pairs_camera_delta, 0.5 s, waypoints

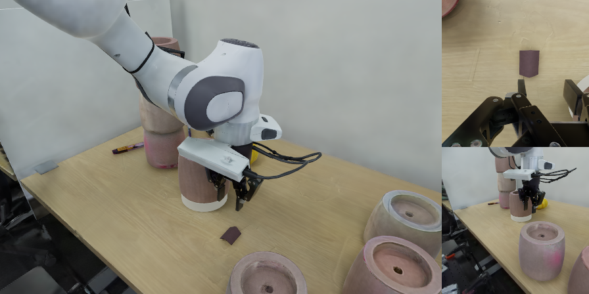R 21 121 650, -4 86 51, -80 -33 49, 47. Camera 556, 0 -85 -52

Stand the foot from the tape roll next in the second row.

position x=-7 y=-82 z=-20 rotation rx=+0.2 ry=+0.7 rz=-1.7 grip=+30
